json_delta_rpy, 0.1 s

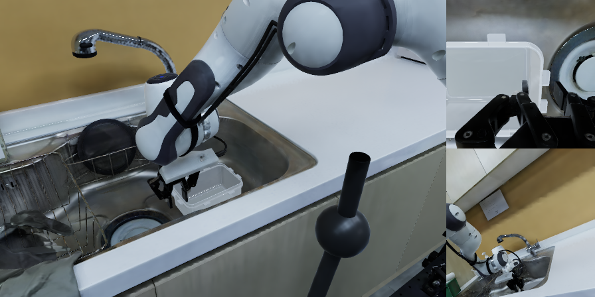R 658 181 152, 0 -4 -100, 3 100 -4, 40. Camera -5 475 759, 71 -47 -53, -55 -83 0

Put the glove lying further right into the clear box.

{"arm": {"grip": 0.46}}
